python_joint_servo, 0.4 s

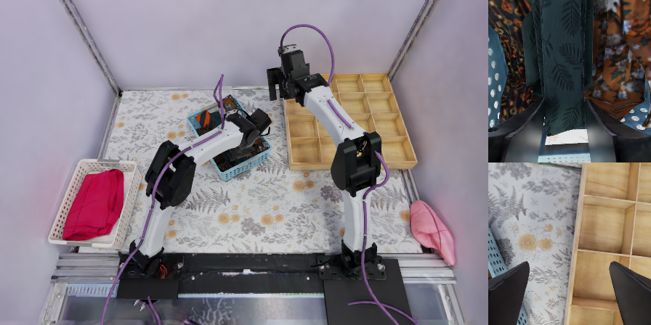R joints 21 124 118 -36 13 5, 550 -128 203, 77 6 -63, 14 -99 7, 83. L joints -40 126 104 -57 -26 -62, 373 42 73, 44 23 -87, 40 -92 -3, 40. Camera -171 -1 960, 50 2 -87, 1 -100 -2
right.servo_j([0.372, 2.166, 2.065, -0.625, 0.224, 0.089])
right.gripper.move(0.083)
left.servo_j([-0.706, 2.191, 1.807, -0.994, -0.448, -1.084])
left.gripper.move(0.040)

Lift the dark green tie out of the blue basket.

left.servo_j([-0.704, 2.145, 1.838, -1.036, -0.460, -1.080])
left.gripper.move(0.024)
